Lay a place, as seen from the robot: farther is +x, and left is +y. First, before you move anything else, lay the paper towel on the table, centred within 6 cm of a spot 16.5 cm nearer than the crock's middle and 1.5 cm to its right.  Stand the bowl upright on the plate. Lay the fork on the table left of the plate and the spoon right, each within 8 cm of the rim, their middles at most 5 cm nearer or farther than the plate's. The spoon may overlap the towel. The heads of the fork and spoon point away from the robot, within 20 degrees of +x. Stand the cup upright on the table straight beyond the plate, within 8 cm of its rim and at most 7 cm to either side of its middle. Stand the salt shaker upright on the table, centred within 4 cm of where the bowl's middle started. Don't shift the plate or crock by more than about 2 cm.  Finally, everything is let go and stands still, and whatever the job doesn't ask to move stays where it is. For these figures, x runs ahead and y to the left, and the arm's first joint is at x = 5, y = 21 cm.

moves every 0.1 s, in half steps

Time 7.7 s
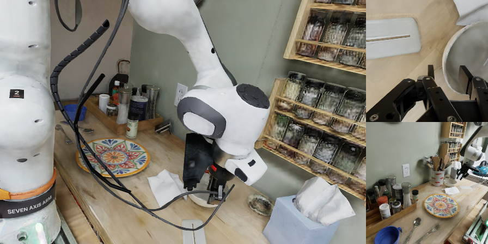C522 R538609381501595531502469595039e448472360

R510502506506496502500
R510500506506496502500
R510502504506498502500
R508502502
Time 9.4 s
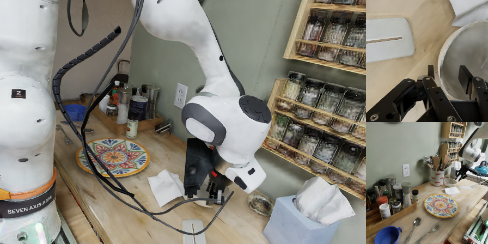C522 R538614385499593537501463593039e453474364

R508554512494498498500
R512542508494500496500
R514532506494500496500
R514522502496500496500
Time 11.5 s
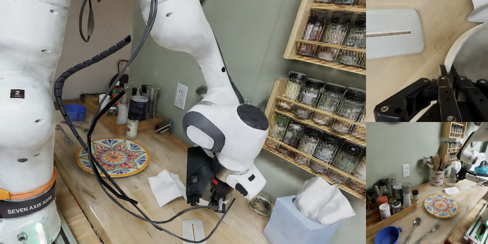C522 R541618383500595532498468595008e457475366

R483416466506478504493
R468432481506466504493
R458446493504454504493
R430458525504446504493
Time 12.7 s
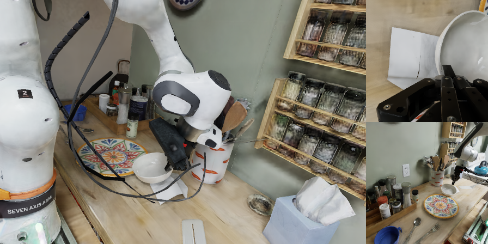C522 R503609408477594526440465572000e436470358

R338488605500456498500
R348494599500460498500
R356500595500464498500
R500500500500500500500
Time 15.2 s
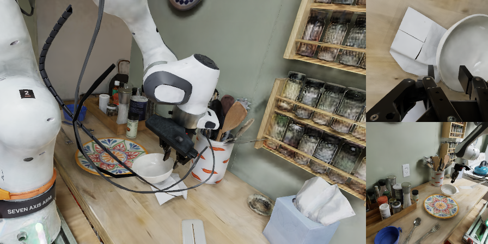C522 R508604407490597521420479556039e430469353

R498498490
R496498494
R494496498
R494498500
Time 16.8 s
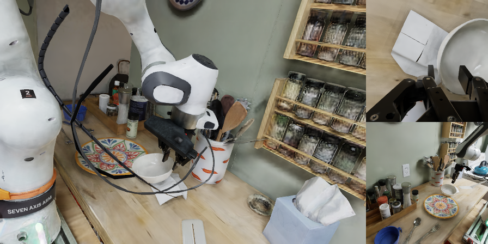C522 R507605406491597521419480555039e430469352

R502570514
R502568514
R504562512
R506548508
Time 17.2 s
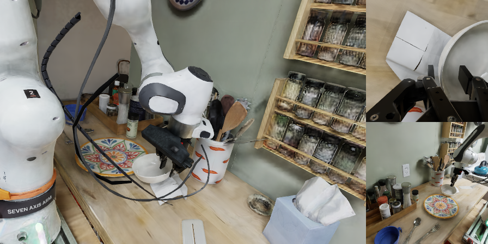C522 R506613407490597520420480556039e436469357

R508538508
R510526508
R510516508
R512510508
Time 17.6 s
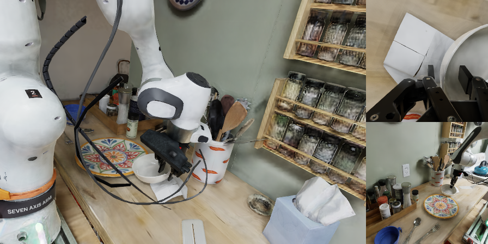C522 R505616408490598520420480556039e438470360

R512508508
R512506508502500498461
R512508506502500498461
R510508506502500498465
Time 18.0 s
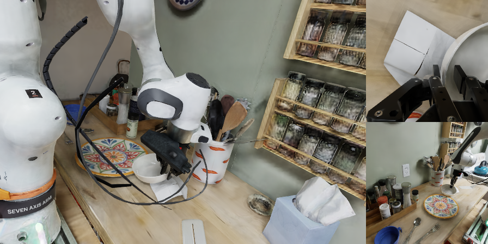C522 R506617408491597521419480556020e439470361

R508506504502500500475
R506504502500500500485
R502502502500500500493
R500502500500500500494
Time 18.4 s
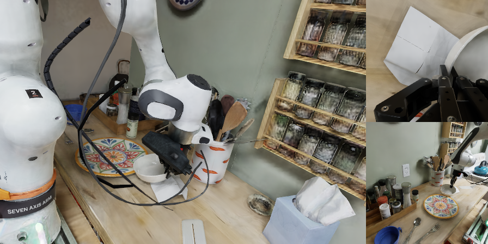C522 R507617409491597521419480556006e440470362

R492488496498498508494
R484476492498498518494
R466458491497496530494
R454442489495498536494
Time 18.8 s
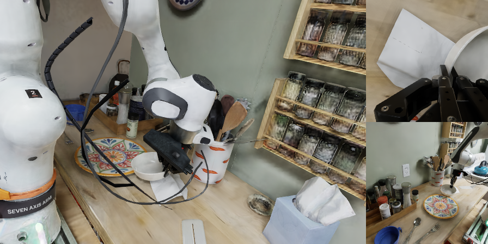C522 R504616409483596521420474554006e440470361

R432440509493496532494
R415442532494496524494
R389454560494494514494
R367464580496492508494
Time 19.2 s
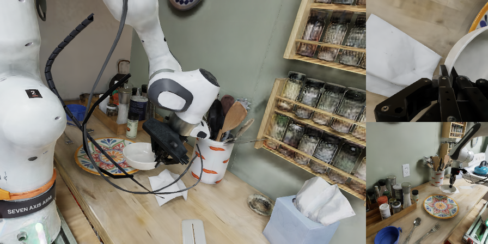C522 R494611415471594518421466551006e437470360

R360474585496492504494
R361482581498494502494
R383492564500496500494
R403500554500498498494
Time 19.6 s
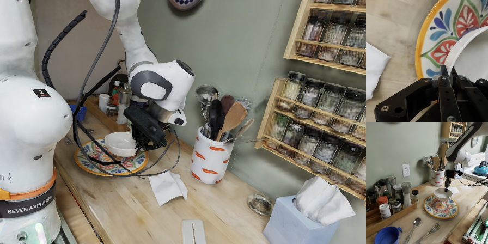C522 R476611429468593515419464546006e433469360

R431516533
R450528521
R472534507
R486538498
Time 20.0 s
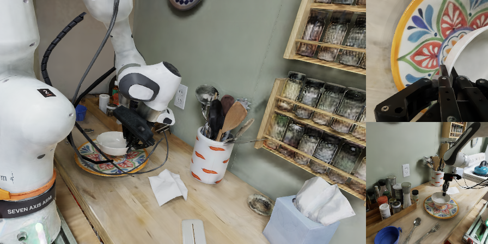C522 R468615433468594515419465546006e434470363

R494532494
R496524494
R496512496
R496502500
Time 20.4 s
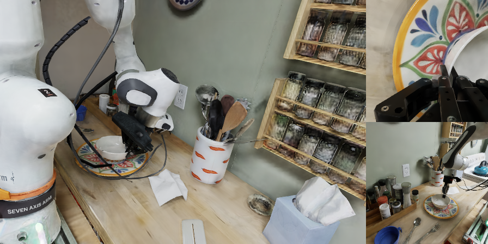C522 R468619433468594515419465547006e436470367

R496500498500500498526
R496500498500500498526
R496500498500500498526
R494500498500500498522
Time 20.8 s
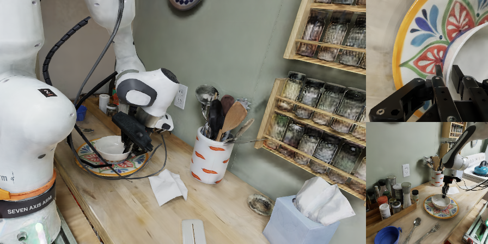C522 R468620433468594515419465547024e436470367

R496500498500500500512
R496500496
R496500496
R498500494
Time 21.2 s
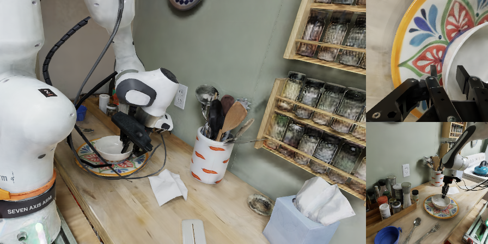C522 R468620433468594515419465547032e436470367

R498500496
R500498496
hold
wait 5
R506480496
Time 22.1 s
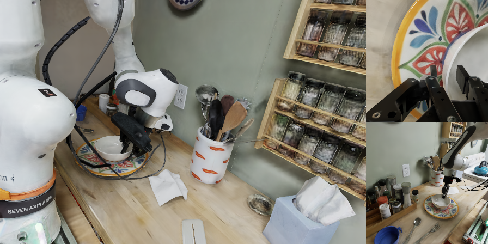C522 R468620433468594515419465547032e436470367

R512462494
R508444494500504498500
R502430496496506500500
R468434517494524498500
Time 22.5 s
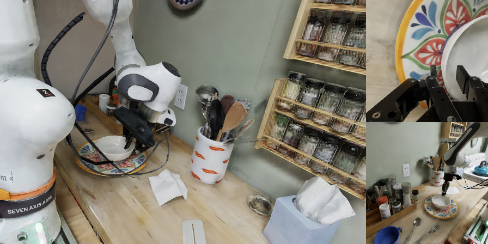C522 R470614434471594518420466549032e432469362

R439444535490538494500
R399468560486554492500
R377486578484564488500
R364502592484572486500
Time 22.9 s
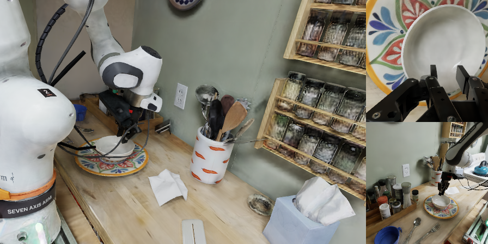C522 R458608443480596519434473570032e424469357

R358510599484576488500
R364514598484576492500
R370516598482574494500
R378518602482572496500
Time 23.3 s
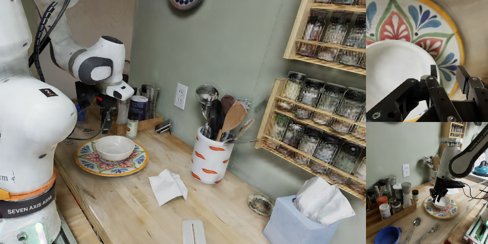C522 R438608455493598517460482590032e419470360

R382520608482572498500
R384520610482572502500
R408518592486556504500e554512601
R404518592484556506500e572518609
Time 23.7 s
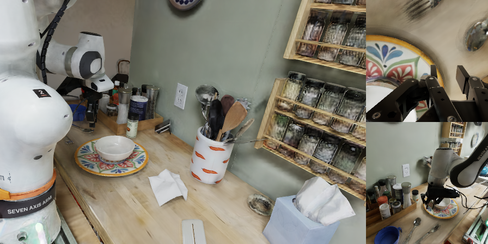C522 R424610466500599513488487598032e420471370

R429516569486542506500
R417516576482548508500
R405518584480556506500
R400518586478556506500e578546625
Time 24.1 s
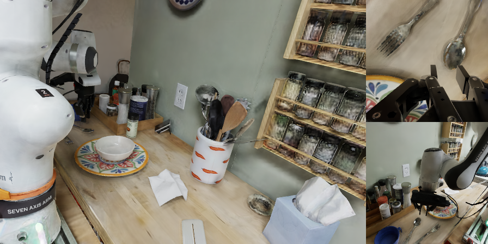C522 R412610476501600509512491599032e427473380

R402520586478554506500e570554625
R425522569482542506500
R449520557484534504500
R473518536488522502500
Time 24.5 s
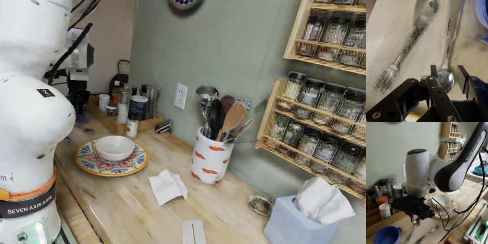C522 R401611485498600503532498595032e433477392

R484514522490512500500
R494512514492506498500
R500510508494504496500
R500508506494504496500
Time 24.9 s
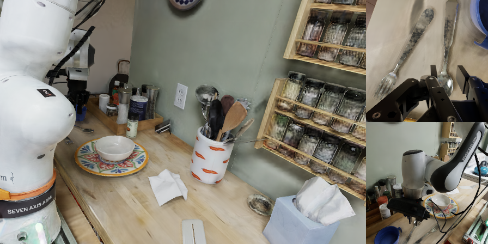C522 R400612486497600502535500594032e435479394

R502508506494502494500
R500508506496502496500
R500508506
R500506504
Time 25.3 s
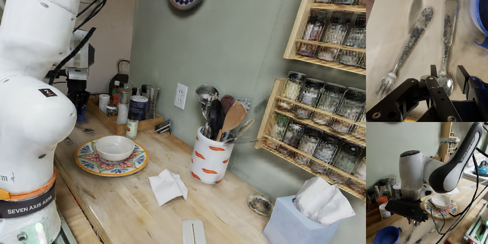C522 R400613487499600500536501593032e435480396

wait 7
R502498498
R502498498
R502498498
R502498498
R502498498
hold
hold
hold
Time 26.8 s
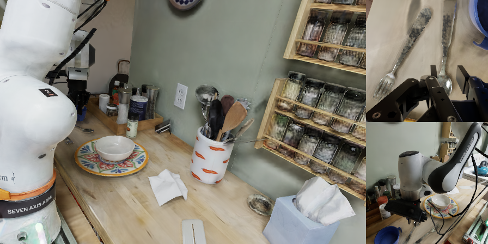C522 R400613487499600500536501593032e435480397

hold
R500500496
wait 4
R506512502
R510524504
R516544506500502500500
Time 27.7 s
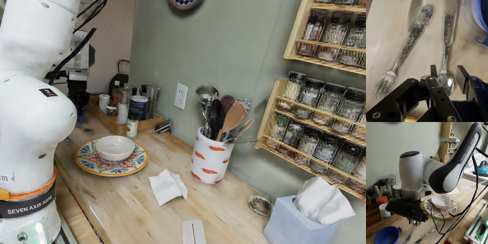C522 R401614486500600499535501594032e435480397

R516560508
R506572510
R496576512
R490566512500502506500
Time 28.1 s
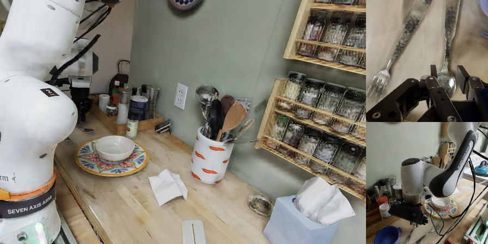C522 R404621486501600499536501593032e437483400

R486554512500502506500
R488542514
R488534518
R488526520
